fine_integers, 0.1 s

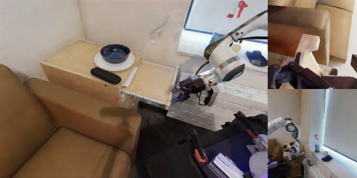R 400 73 4, -2 95 -30, -5 30 95, 85. Camera 62 418 470, 66 -27 -70, -33 -94 6
39974,7252,351,-855,25226,18432,8483

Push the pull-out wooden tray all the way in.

44675,11390,-1026,-385,23746,19944,8458
